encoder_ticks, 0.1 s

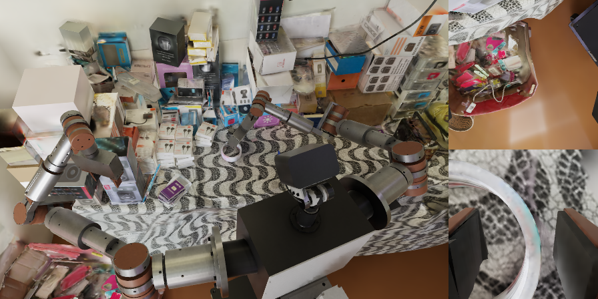R joints -33 80 48 -69 39 88 13, 574 -81 40, 29 21 -94, 58 -82 0, 35. L joints -158 -41 122 -119 -99 130 -36, 381 461 322, -1 -2 -100, -66 -75 2, 72. Camera -287 303 1210, 57 -22 -79, -37 -93 -1
1675,2962,2596,1261,2487,3052,2199,35,246,1586,3436,698,920,3528,1633,72

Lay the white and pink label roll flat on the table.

1669,2955,2595,1252,2489,3052,2200,35,246,1586,3436,698,920,3528,1633,72
